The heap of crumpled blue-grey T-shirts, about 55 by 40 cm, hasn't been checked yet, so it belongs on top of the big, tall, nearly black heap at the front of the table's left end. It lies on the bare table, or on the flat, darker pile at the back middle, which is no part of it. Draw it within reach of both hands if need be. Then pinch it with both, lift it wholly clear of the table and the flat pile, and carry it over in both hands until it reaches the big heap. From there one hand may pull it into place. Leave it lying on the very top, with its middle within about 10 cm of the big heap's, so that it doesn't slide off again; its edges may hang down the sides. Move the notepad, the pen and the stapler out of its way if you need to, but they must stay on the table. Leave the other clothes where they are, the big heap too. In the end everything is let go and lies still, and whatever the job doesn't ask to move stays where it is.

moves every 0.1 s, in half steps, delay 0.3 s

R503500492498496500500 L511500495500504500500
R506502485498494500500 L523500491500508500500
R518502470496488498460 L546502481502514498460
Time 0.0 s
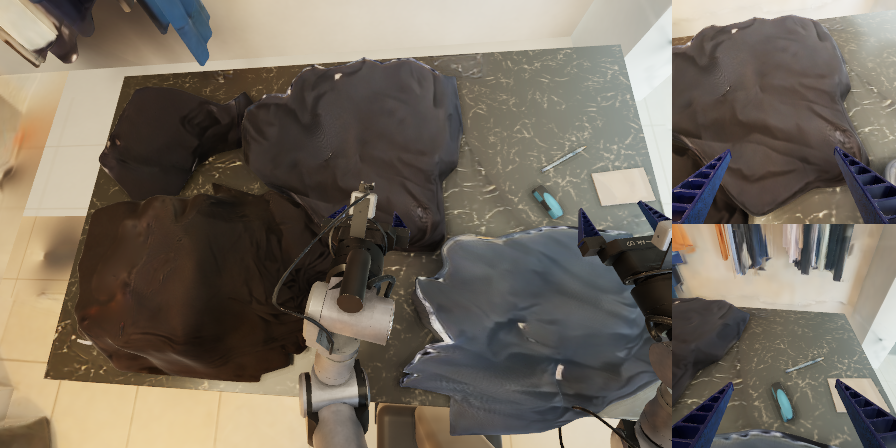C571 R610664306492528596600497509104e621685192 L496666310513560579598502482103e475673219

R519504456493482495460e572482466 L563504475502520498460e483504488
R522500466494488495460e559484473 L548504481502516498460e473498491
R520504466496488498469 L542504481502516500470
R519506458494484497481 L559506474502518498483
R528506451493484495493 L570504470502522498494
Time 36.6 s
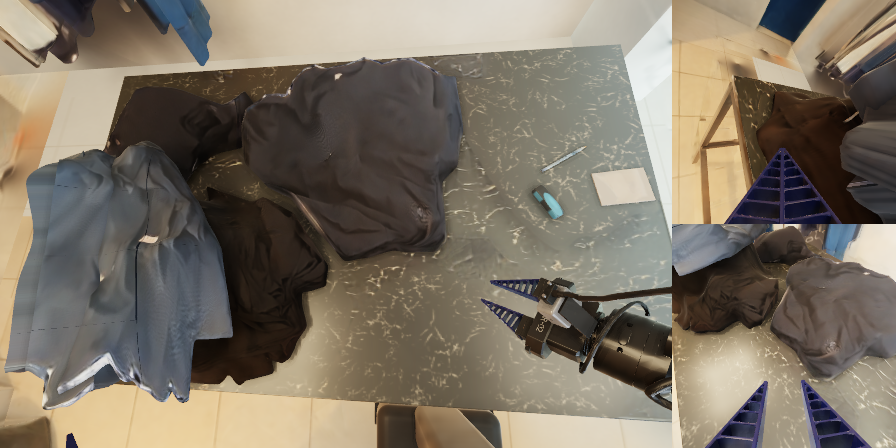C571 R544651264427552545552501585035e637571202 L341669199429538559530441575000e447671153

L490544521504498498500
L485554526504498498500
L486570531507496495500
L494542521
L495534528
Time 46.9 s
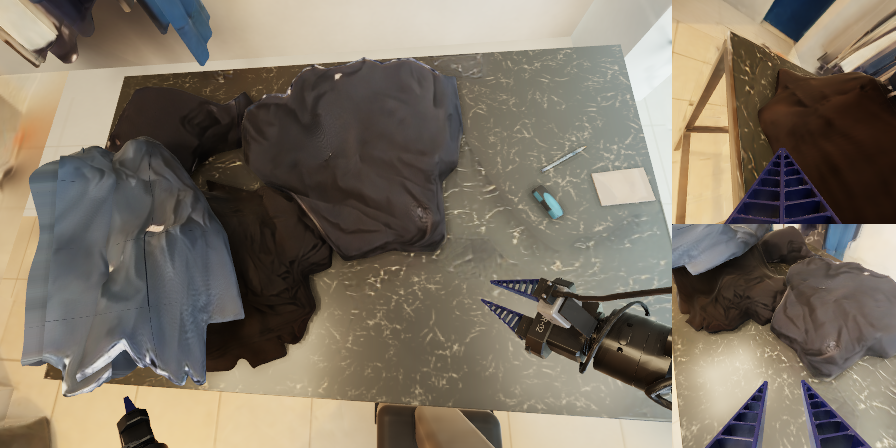C571 R544651264427552545552501585035e637571202 L351693210427537557523435572000e462684162

L510388467490510503500
L510382481488512503500
L512384487486512502500
L512382497484514502500
L516384504484516502500
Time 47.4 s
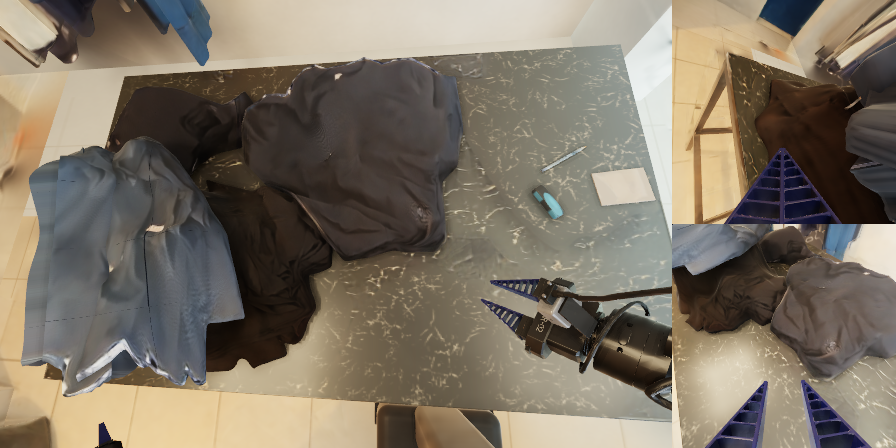C571 R544651264427552545552501585035e637571202 L354671202431541560528439574000e454676152

L517386510484518502500
L519390514482518500500
L522398523482518500500e454384481
L525408529482518500500e466384484
L528440537482516500500
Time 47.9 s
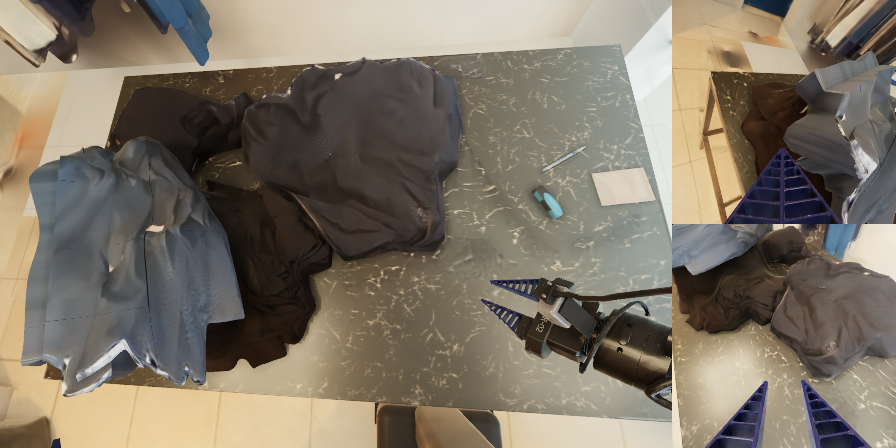C571 R544651264427552545552501585035e637571202 L359641204440549563541450577000e438655146

L533462548484514500500
L531476544486512498500e490444501
L533486550488514501500e494446497
L530496552486512500500
L538496559486512500500
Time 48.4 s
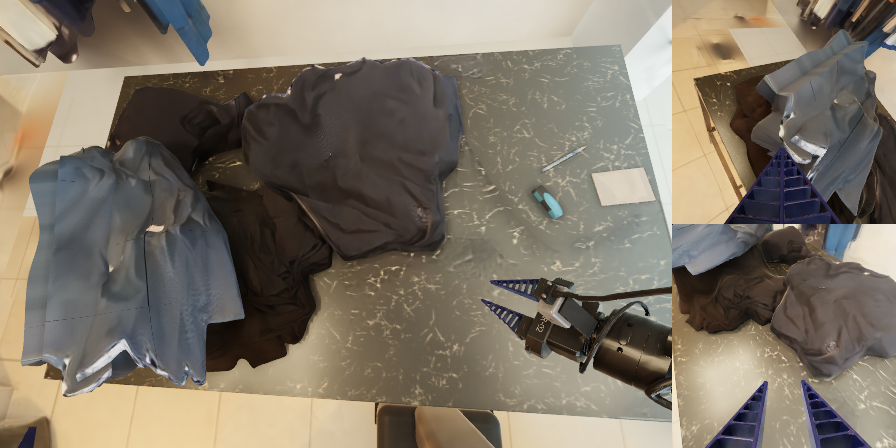C571 R544651264427552545552501585035e637571202 L367623215450558564553461576000e429633146

L528498539490510501500
L528500539490510501500
L533498550488512499500e496458516
L539496563488514501500e496450522
L520500536492506501500
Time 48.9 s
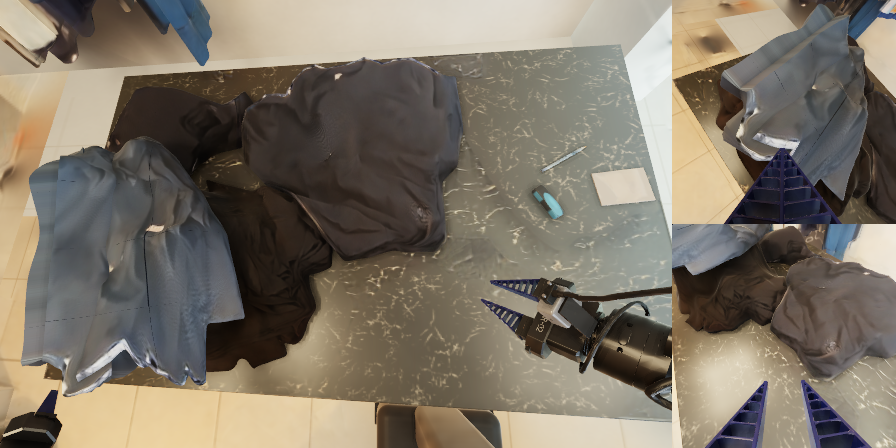C571 R544651264427552545552501585035e637571202 L375622227457564563561469573000e427623150

L526500539490508499500
L535500550488512499500
L539500561488514501500
L524504537492508499500
L526508537492508499500
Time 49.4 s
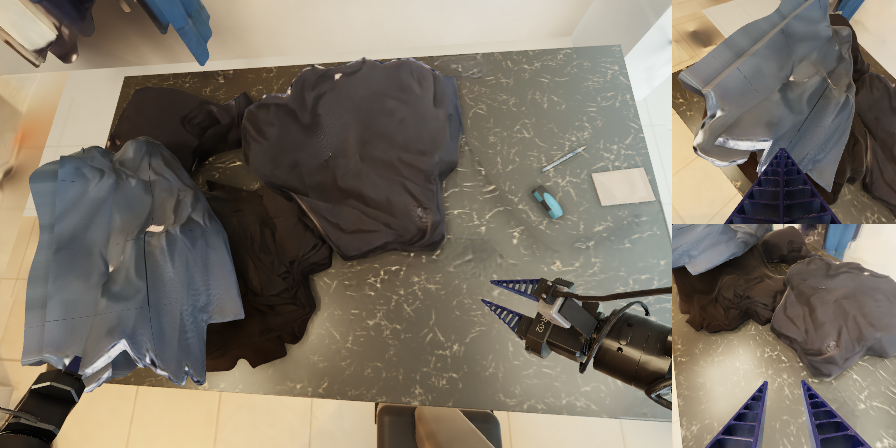C571 R544651264427552545552501585035e637571202 L384621240463570561568475569000e426614156

L535512546490510499500
L544514557488512501500
L526510535492508501500
L526514535492508501500
L535520544490510499500
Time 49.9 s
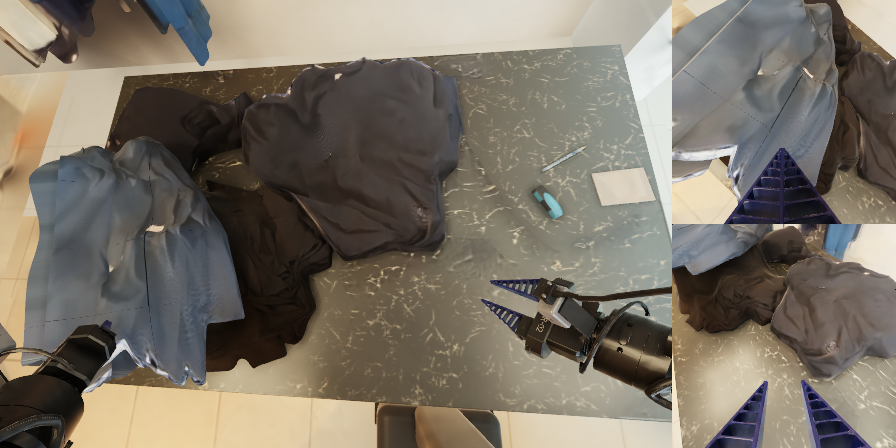C571 R544651264427552545552501585035e637571202 L393622253469575559575481564000e425608165

L544524553488512499500
L526516533492506499500
L528516535492506501500
L537522544490510501500
L544526553488512501500
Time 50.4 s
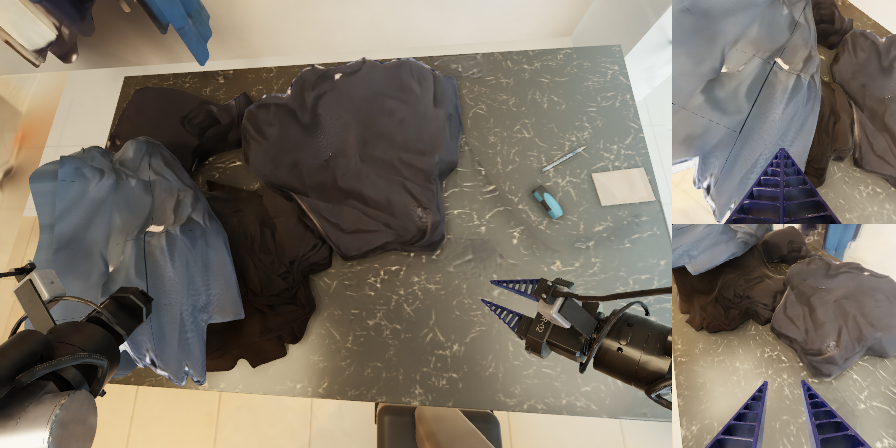C571 R544651264427552545552501585035e637571202 L402626264474580555580486558000e426603174

L524518533492506499500
L528516535492508499500
L535520544492510499500
L544524553490512501500
L524518533492506501500
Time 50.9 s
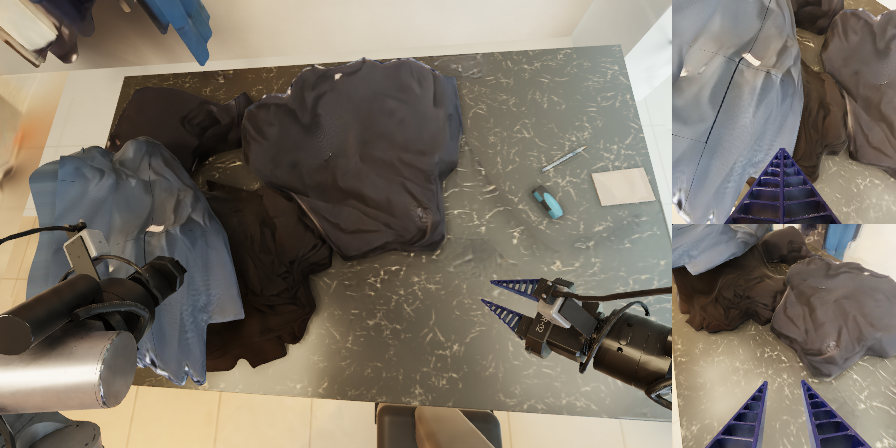C571 R544651264427552545552501585035e637571202 L411630275478584550585491552000e428598184

L526520535492506499500
L533526544490508499500
L541530551490512501500
L523520531494506501500
L519530528494504499500
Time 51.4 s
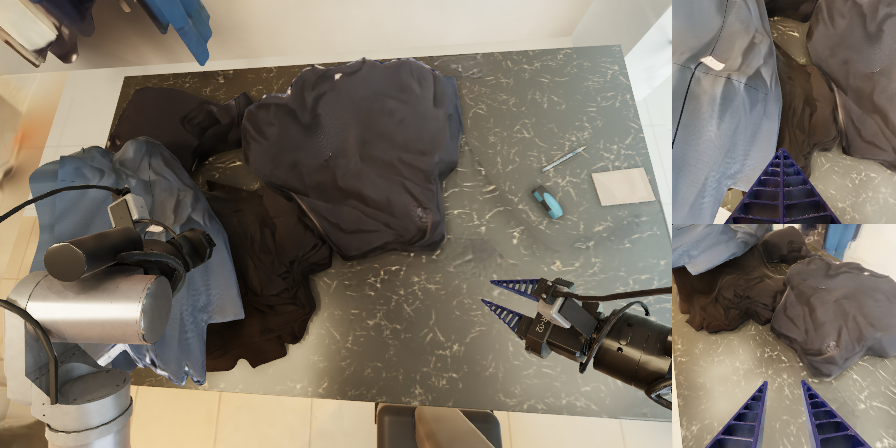C571 R544651264427552545552501585035e637571202 L420635286483587546589494545000e432595195

L524544535492506499500
L528552539490508501500
L520558534492506501500
L515564530494506499500
L511568525494506499500
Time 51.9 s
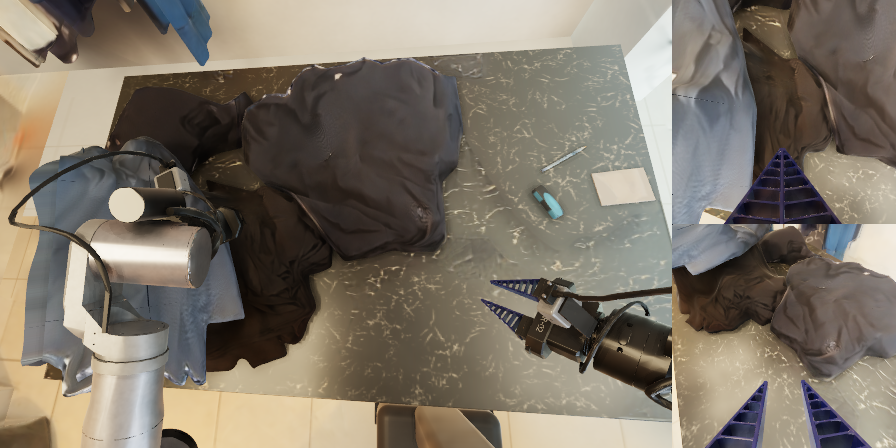C571 R544651264427552545552501585035e637571202 L429643296486590541592497538000e438594206

L506546517
L506548515496502500500
L508560521496504500500
L510572519494504501500
L506570515
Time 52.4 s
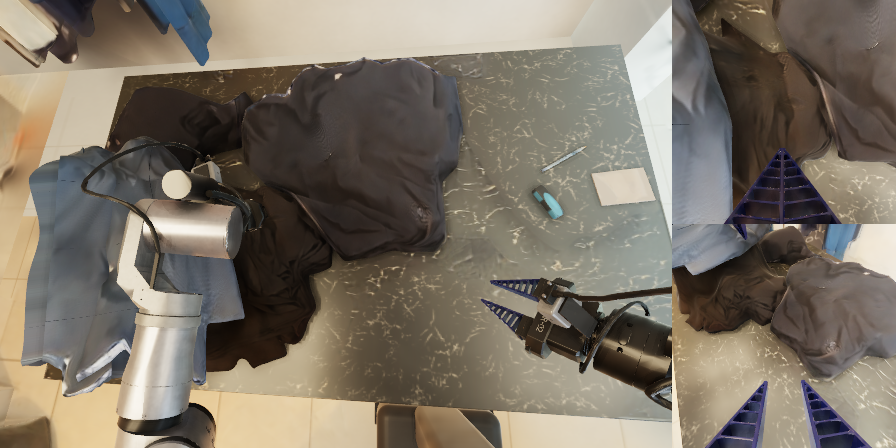C571 R544651264427552545552501585035e637571202 L433657303488592538594499533000e441597214

L505564511496502500500
L502554504
L498534504
L498528500
L500528500
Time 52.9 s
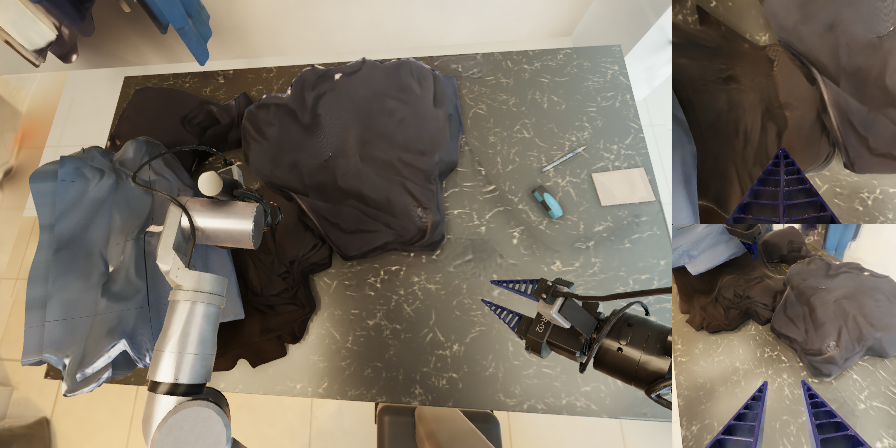C571 R544651264427552545552501585035e637571202 L435673307489593535595500530000e444602220

L500528498
L500524500
L500520500
L498516498
L498514498
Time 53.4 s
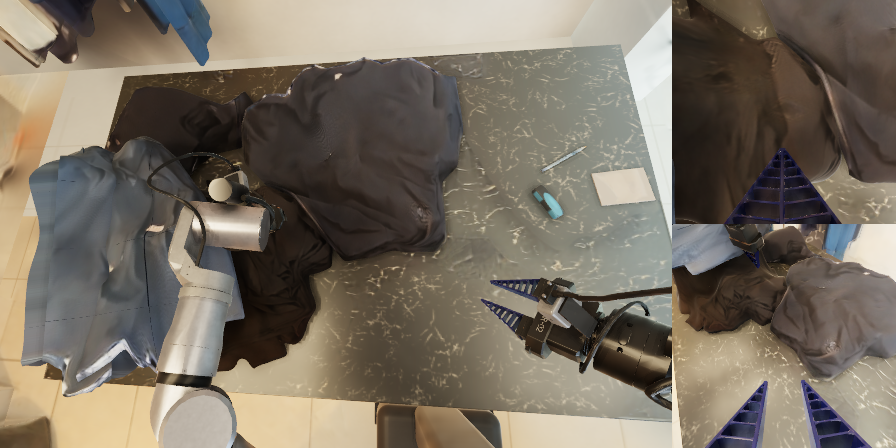C571 R544651264427552545552501585035e637571202 L435680308489593535595500530000e444605221

L498516498
L498518500
L500514500
L500506498
hold
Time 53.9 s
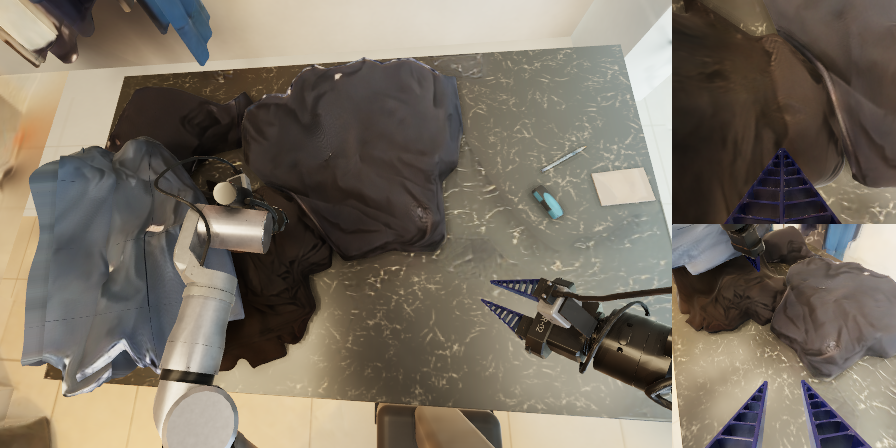C571 R544651264427552545552501585035e637571202 L435683308489593535595500530000e444606221

hold
hold
hold
L498506500
L498512500
